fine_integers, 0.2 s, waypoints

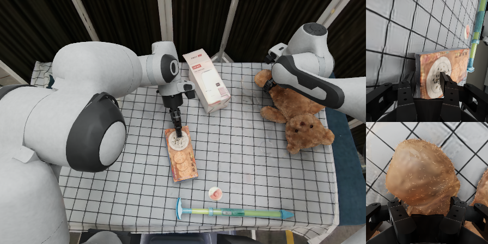R 699 -359 18, -1 0 -100, 64 -77 -1, 64. L 445 38 44, -70 -22 -68, -65 -20 73, 40. Camera 163 5 841, 37 2 -93, 8 -100 1
69937,-35855,1757,-29536,-10625,171,6379,44510,3830,4437,19358,-14325,-6157,4006

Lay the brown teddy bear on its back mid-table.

69947,-35871,1760,-29547,-10625,163,2403,44584,3938,4246,19346,-14284,-6194,4008
